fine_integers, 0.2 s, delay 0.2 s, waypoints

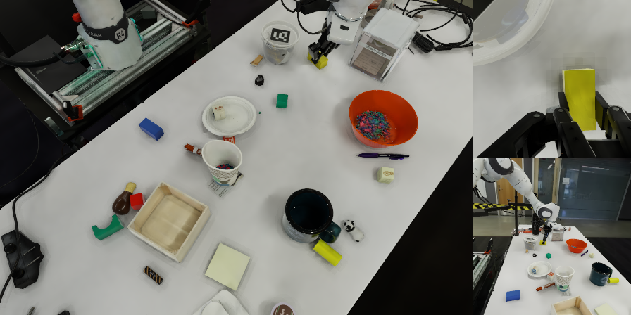R 461 408 25, -20 5 -98, 24 97 0, 29. Camera 783 -306 764, -32 34 -88, 73 68 -1
46092,40764,2460,-3576,-29094,-318,2950

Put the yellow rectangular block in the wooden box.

45988,40753,2782,-3470,-29109,-481,0
